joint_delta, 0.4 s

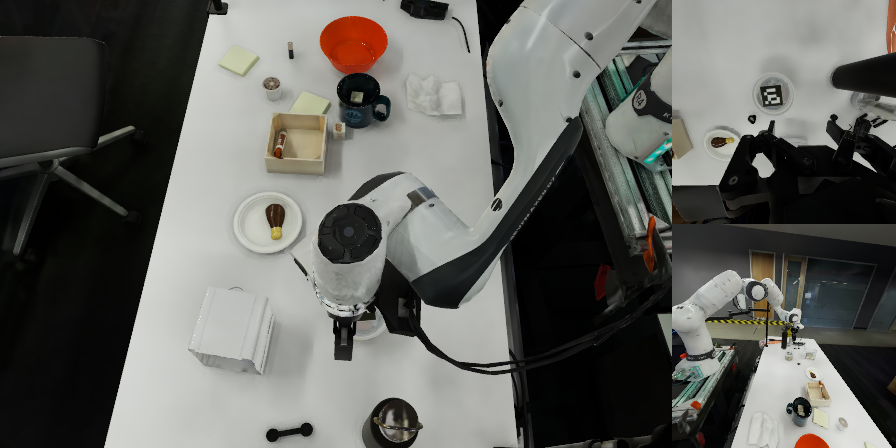R joints 21 50 11 -82 -12 131 43, 630 353 182, 0 0 -100, 12 99 0, 89. Camera 659 591 1012, -3 -45 -89, -100 6 0

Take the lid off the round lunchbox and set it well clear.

R505522497475493545512468
